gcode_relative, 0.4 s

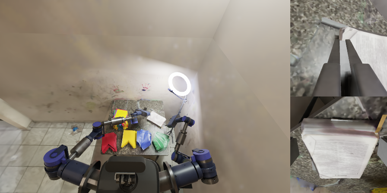R 534 -346 105, 32 34 -89, -82 57 -8, 75. L 673 -119 113, 53 -51 -68, -49 -83 24, 0. Camera -96 -66 1356, 63 -1 -78, 1 -100 2

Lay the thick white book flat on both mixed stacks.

T1 G91 G1 X6.1 Y3.7 Z-11.2 A0.0 B-0.1 C0.4 S49.9
T2 G91 G1 X2.0 Y2.6 Z-11.6 A-0.4 B0.2 C-0.4 S0.0
